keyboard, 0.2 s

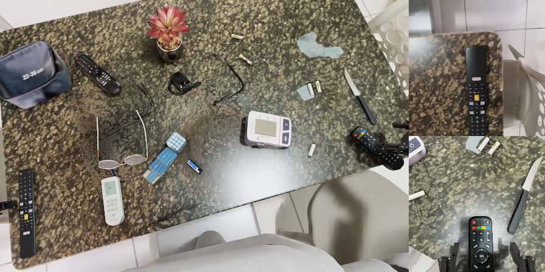R 489 658 190, -36 84 40, 73 -1 68, 70. L -478 638 5, -3 98 17, -98 0 -21, 51. Camera 748, 0 96 27, 100 0 0

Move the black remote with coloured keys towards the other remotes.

R> d8 f5 s6 k1 q1 l1 L> d1 r1 w1
